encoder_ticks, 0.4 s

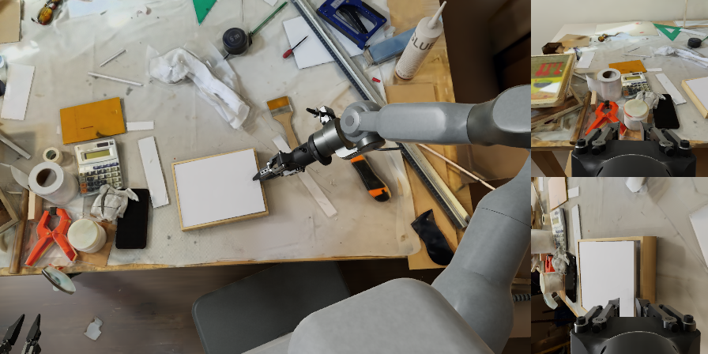R joints 49 41 -121 99 159 -29 -15, 439 -71 52, 8 78 -62, -11 -61 -78, 25. L joints 149 -49 -118 -122 -62 25 42, 295 455 237, 76 -30 -57, -37 -93 0, 30. Camera 127 41 1193, 26 -11 -96, -38 -93 0
2604,2519,671,3171,3859,1721,1882,25,3749,1496,711,655,1340,2335,2530,30

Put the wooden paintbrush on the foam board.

2637,2499,663,3159,3857,1681,1885,27,3749,1496,711,655,1340,2335,2530,30
